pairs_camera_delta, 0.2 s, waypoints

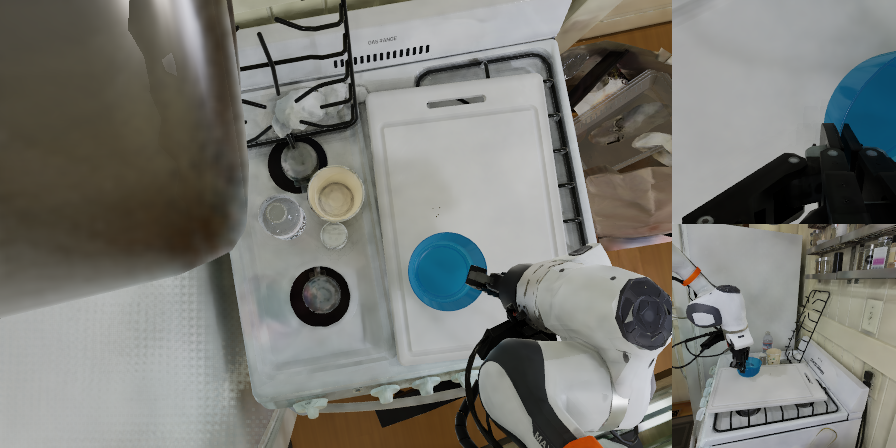R 220 89 966, -25 0 97, -92 -32 -23, 4. Camera 1095, -1 -6 -100

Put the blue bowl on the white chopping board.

position x=+3 y=-5 z=+12 rotation rx=+0.6 ry=-0.4 rz=-1.1 grip=-3
